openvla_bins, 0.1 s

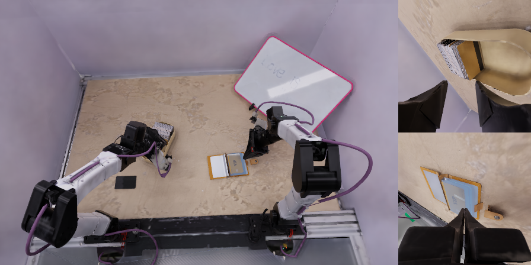R 193 95 958, -53 35 77, 85 23 47, 0. L -187 20 948, 38 -10 92, -51 81 30, 50. Camera 938, -2 -47 -88

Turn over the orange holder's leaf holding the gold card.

123 128 127 128 128 129 0 128 128 128 128 128 128 144
